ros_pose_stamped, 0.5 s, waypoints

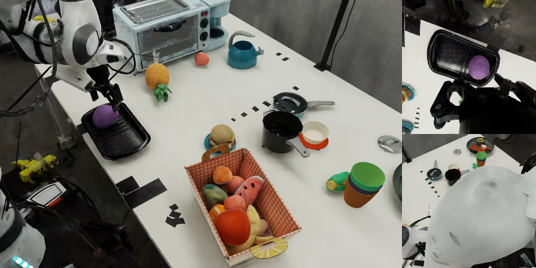R 415 238 81, 2 0 -100, -16 99 0, 87. Camera 56 -538 770, 50 49 -71, 70 -71 0
pose: {position: {x: 0.4152, y: 0.2377, z: 0.0809}, orientation: {x: -0.081, y: 0.997, z: -0.002, w: 0.007}}
gripper: {position: 0.0874}

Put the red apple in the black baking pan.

pose: {position: {x: 0.3992, y: 0.0462, z: 0.1229}, orientation: {x: 0.025, y: 0.997, z: -0.065, w: -0.014}}
gripper: {position: 0.0873}
